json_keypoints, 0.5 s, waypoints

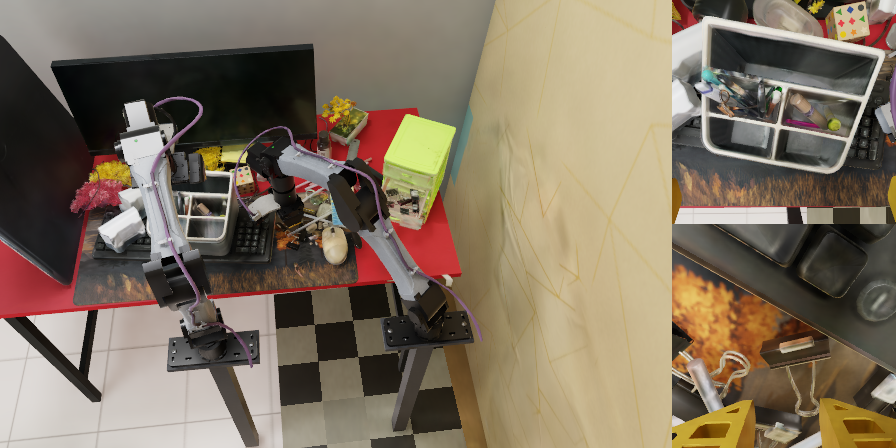R 336 58 33, -4 -1 -100, 91 40 -4, 26. L 276 293 304, 46 -1 -89, 1 -100 2, 93. Camera -558 24 1265, 57 -6 -82, -10 -99 0
{"right": {"points": [340.5, 59.8, 152.4, 314.8, 49.0, 33.5, 356.4, 67.3, 31.5]}, "left": {"points": [220.8, 294.5, 410.2, 276.8, 236.3, 305.1, 275.6, 349.2, 302.6]}}

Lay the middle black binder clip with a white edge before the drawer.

{"right": {"points": [343.3, 61.7, 129.3, 321.8, 51.5, 9.5, 363.6, 68.7, 9.1]}}
